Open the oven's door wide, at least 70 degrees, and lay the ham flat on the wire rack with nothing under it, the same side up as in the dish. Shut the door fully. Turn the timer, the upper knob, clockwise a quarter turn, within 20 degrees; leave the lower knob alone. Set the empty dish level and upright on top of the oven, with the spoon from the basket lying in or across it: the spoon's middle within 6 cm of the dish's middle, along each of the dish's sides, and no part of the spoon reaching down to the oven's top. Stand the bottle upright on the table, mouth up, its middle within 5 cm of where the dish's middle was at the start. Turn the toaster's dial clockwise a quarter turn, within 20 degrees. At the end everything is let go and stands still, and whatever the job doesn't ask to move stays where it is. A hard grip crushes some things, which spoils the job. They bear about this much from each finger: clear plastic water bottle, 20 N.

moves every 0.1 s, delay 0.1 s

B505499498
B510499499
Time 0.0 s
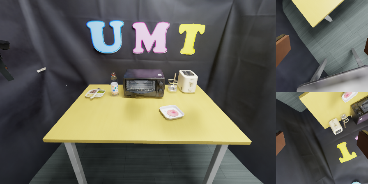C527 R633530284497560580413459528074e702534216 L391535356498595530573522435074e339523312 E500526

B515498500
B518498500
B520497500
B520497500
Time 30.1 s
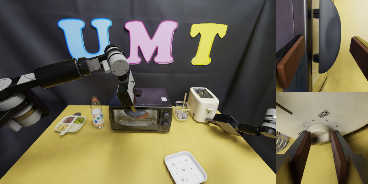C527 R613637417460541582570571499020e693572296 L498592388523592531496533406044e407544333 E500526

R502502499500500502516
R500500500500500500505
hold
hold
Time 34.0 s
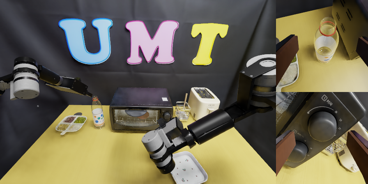C527 R541610391522518596573431496052e590548333 L435581401525570567594500465058e343560323 E500526

R504503515
R502501507499501501495
R501500501500501500495
R501500500500500500489
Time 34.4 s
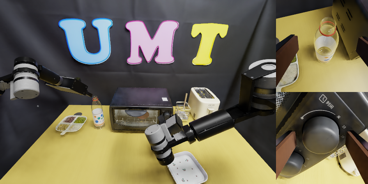C527 R542611394523518596573432496049e594551334 L435581401525570567594500465058e343560323 E500526

R500501500500500500489
R500500501500500500489
R500500500500500500489
R501500500500500500489
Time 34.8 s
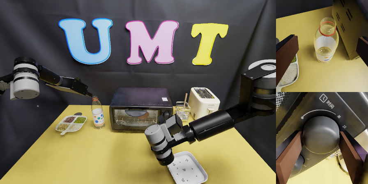C527 R541611394523519596573432496036e594551334 L435581401525570567594500465058e343560323 E500526

R500500500500500500489
R500500500500500500495
R500500500500500500495
R500500500500500507495
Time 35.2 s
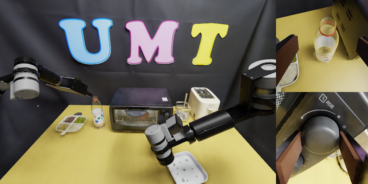C527 R542611394523519596573432496035e595551334 L435581401525570567594500465058e343560323 E500526

R500500500501500513505
R500500501501500520500
R500500501501499527500e532517506
R501500500501499528500e534520506
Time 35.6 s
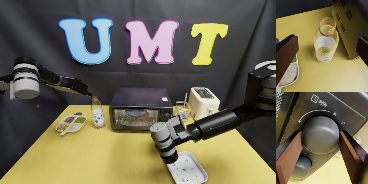C527 R541611394515523596590457496036e602555336 L435581401525570567594500465058e343560323 E500526

R501501500501500529500
R501500501501500529500
R501500501501500529500
R502500500501500528500
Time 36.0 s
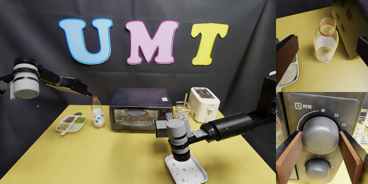C527 R541611394503526596600501496036e616563337 L435581401525570567594500465058e343560323 E500526

R502501500501500528500
R501500501501500528500
R501500501501500528500
R502500501502500529500
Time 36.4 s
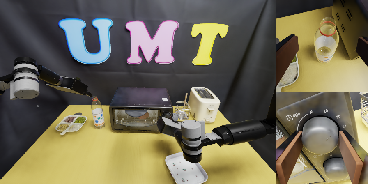C527 R541611394491524597590544497036e627573336 L435581401525570567594500465058e343560323 E500526

R502501500501500528500
R502501501501500522500
R501500501501500516500
R501500500500500508500e505503499
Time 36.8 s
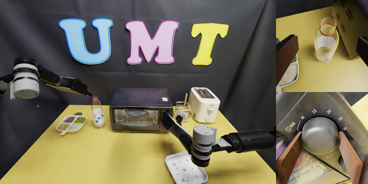C527 R541611394484517597569572499035e634581334 L435581401525570567594500465058e343560323 E500526

Re500496500
hold
hold
hold
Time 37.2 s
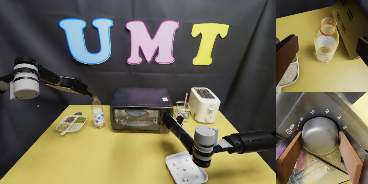C527 R541611394483518597568573498035e635582334 L435581401525570567594500465058e343560323 E500526

R500500500500500500520
R500500500500500500520
R501499493500500500507
R501498486499500500500
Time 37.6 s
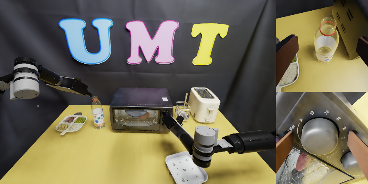C527 R541611393484517597568573498055e635580334 L435581401525570567594500465058e343560323 E500526

R500496483490500498495
R500494483482500495495e497466504
R500501491486501491489e491468504
R499511496490501487489
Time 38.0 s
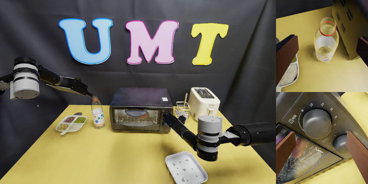C527 R542611387487537592574565484046e632573335 L435581401525570567594500465058e343560323 E500526

R497525489483498477489
R497534481476496469489
R494528471473494470492
R492521462471491471500
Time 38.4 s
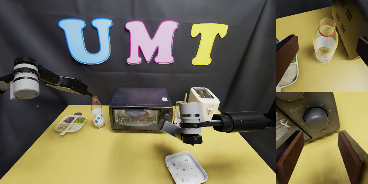C527 R541624378505568573594521474032e620565337 L435581401525570567594500465058e343560323 E500526

R489511454470487474500
R487504446468486477500
R485496444469484482500
R482490442469483485500
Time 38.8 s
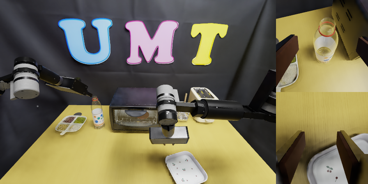C527 R537627355522590537597477497031e604560337 L435581401525570567594500465058e343560323 E500526

R484487452475486490500
R485486459479488494500e476492495
R490489471485491496500e484492496
R493493483491494498500
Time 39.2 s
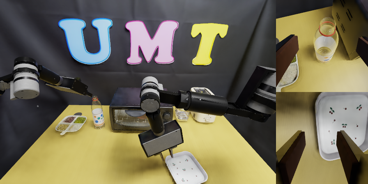C527 R531621337529595512592469523031e593558335 L435581401525570567594500465058e343560323 E500526

R497497492496497499500
R499499498
hold
hold
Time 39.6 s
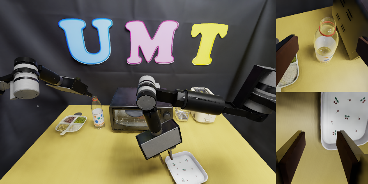C527 R530620335530595509591469527031e592558335 L435581401525570567594500465058e343560323 E500526

hold
R502509500
R505517501
R510529501499500500495
R513540501499500500495
R512538502500500500495
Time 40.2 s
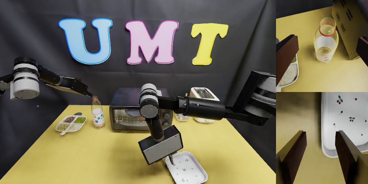C527 R534632336529595509591470527028e595564336 L435581401525570567594500465058e343560323 E500526

R511533502
R509525501
R506518501
R503509501e502500500
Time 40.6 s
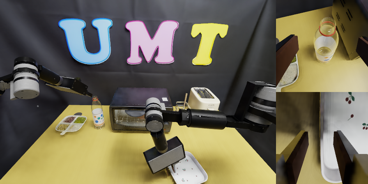C527 R537644336529595509591470527025e598570337 L435581401525570567594500465058e343560323 E500526

R501502500
hold
hold
hold
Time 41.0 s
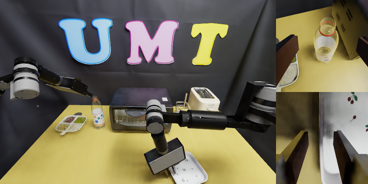C527 R538644336529595509591469527025e599570337 L435581401525570567594500465058e343560323 E500526

R500500500500500500492
R500500500500500500492
R500500500500500500487
R500500500500500500488
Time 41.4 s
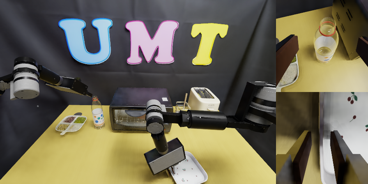C527 R538644336529595509591469527010e599570337 L435581401525570567594500465058e343560323 E500526

R500500500500500500492
R500500500500500500494
hold
hold
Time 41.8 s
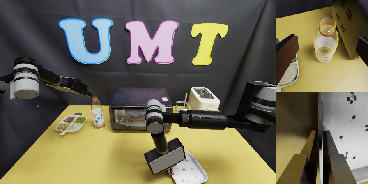C527 R538644336529595509591469527003e599569337 L435581401525570567594500465058e343560323 E500526

hold
R501492501500498500498
R501483501500496500498
R502469502500492500498
R502458503500490500498
R502449509500484500498
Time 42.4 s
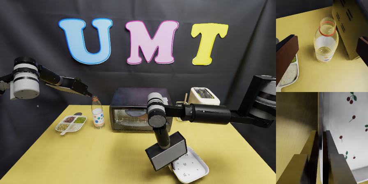C527 R538632337528595511588469537003e601561336 L435581401525570567594500465058e343560323 E500526

R502442514500477500498
R501443522501472500498
R501446529501468501498e519456492
R501452532500467501498e522462491
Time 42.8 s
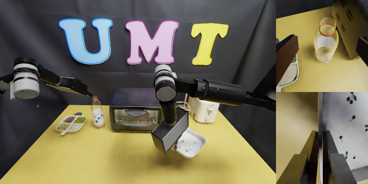C527 R539607346520595522563470571003e606546334 L435581401525570567594500465058e343560323 E500526

R501455534501467500498
R499459536501467500498
R499462538500466500498
R499469543500466500498
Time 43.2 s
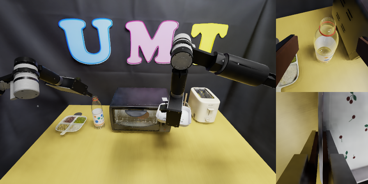C527 R538589362506595530517470594003e614536332 L435581401525570567594500465058e343560323 E500526

R498475547500467501498
R496486554500468501498
R495496559500470500498e496505502
R495506557500473500498e487507503
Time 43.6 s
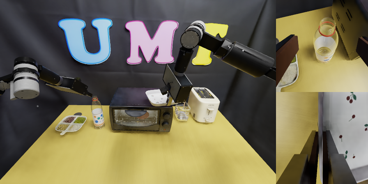C527 R536583385490595529469469590003e616537332 L435581401525570567594500465058e343560323 E500526

R494511556500476500498
R495515545500482500498
R495516535500486500498
R497516519499492500498
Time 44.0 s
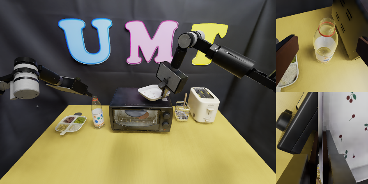C527 R534588407482595525443469576003e609541333 L435581401525570567594500465058e343560323 E500526

R498516504
R500514501
R501512500
R501507500
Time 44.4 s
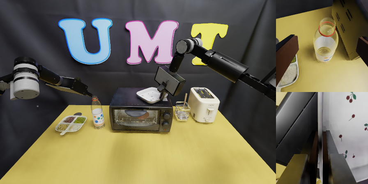C527 R533594408481595524442469576003e607544334 L435581401525570567594500465058e343560323 E500526

R500502500
hold
hold
R501500500500499500520
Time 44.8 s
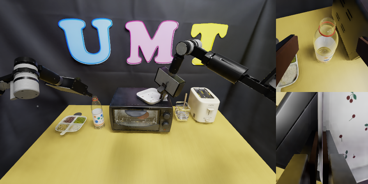C527 R533595408481595524442469576003e607544334 L435581401525570567594500465058e343560323 E500526

R501500500500499500520
R500500500500500500508
hold
R501492498
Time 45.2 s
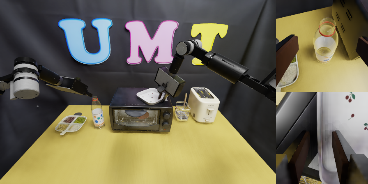C527 R534595408481595524442469575022e608544334 L435581401525570567594500465058e343560323 E500526

R503486497
R511476497502505503500
R519468497503511506500
R528474505504521511508
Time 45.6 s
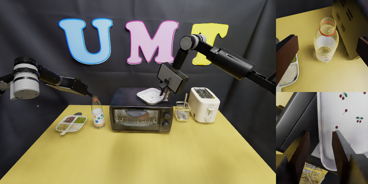C527 R538585406479594528450465579022e616542333 L435581401525570567594500465058e343560323 E500526

R533481512505529516508
R535492518506533518505
R533501522507535518500
R532506523506535518500
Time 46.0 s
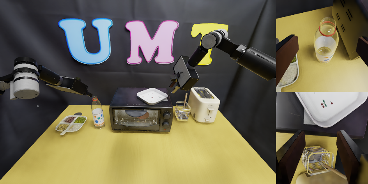C527 R551580414474583549506451587032e635542331 L435581401525570567594500465058e343560323 E500526

R531507525506535519500e530502491
R530507524506535519500e522499492
R531506524507536518500
R530507524507535518505
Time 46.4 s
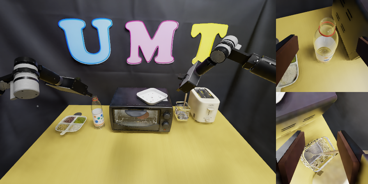C527 R565583425484570569565454561032e645545329 L435581401525570567594500465058e343560323 E500526

R529507523506535519505
R527510522506535519500
R524514522507535518500
R517522519507534518500
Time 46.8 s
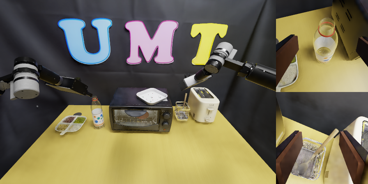C527 R578587435507561579596475510037e642549331 L435581401525570567594500465058e343560323 E500526

R511528517506533518500
R505530512505527515500
R500531509504523512500
R498524506502516508500e475510506
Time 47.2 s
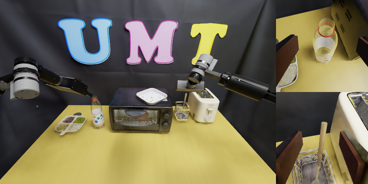C527 R581599442528559576594500465037e630556335 L435581401525570567594500465058e343560323 E500526

R498516503502509505500
R500507502501505503500
R499502500
hold
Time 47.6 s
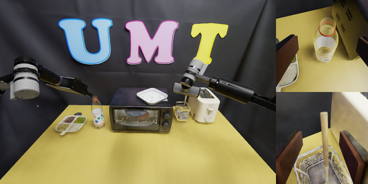C527 R581604442532559574590505457037e624559336 L435581401525570567594500465058e343561323 E500526

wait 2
R503504505499500498500 L502506506
R505508509498500497500 L505512511
R508513515496500496495 L508519517500500500495
R511517520495501495495 L511524523500500500495
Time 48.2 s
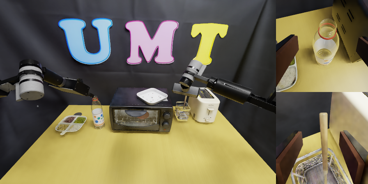C527 R583607447535560572590500457035e620560337 L437586406525569567594500465055e345563324 E500526

R510517518496501497494 L509523520500500501491
R508515515498500499495 L506519516500500501492
R507512512499500499495 L505515514500500500492
R505510509 L505513511500500500494
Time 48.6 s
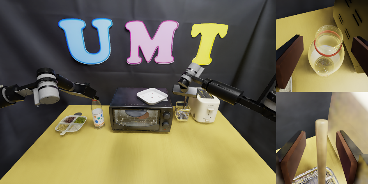C527 R587613454537562570590495456029e614562337 L440594413525569567594500465044e349567327 E500526

R503505505 L503507506
R501501501 L500502501
hold
hold
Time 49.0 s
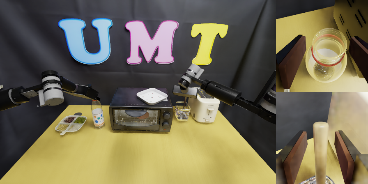C527 R588614455537562569590495456028e613563337 L441596415525569567594500465043e350568327 E500526

R500500500500500500495 L500500500500500500495
R500500500500500500495 L500500500500500500495
R500500500500500500494 L500500500500500500494
R500500500500500500494 L500500500500500500494
R500500500500500500494 L500500500500500500494
